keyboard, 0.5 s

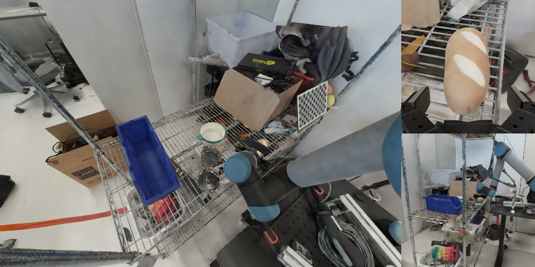R 259 558 349, 52 64 56, 74 -1 -67, 85. Camera 597, 2 76 65, 100 -2 0

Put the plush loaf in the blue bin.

> d5 f10 w6 x4
